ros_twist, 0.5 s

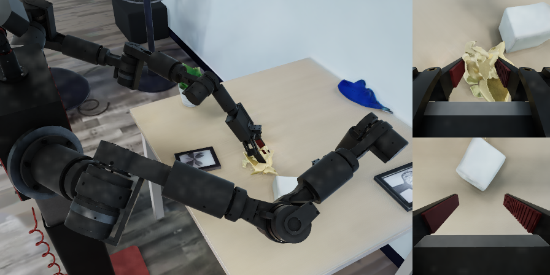R 619 -407 105, 0 24 -97, 100 3 0, 86. L 617 -161 59, 42 -38 -82, -68 -74 -1, 53. Camera -9 -903 985, 35 66 -66, 89 -46 0

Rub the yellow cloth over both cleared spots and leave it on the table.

right_twist: {linear: {x: 0.000, y: 0.000, z: 0.000}, angular: {x: 0.00, y: 0.00, z: 0.00}}
right_gripper: {position: 0.086}
left_twist: {linear: {x: -0.080, y: -0.025, z: 0.001}, angular: {x: 0.08, y: 0.09, z: -0.14}}
left_gripper: {position: 0.042}
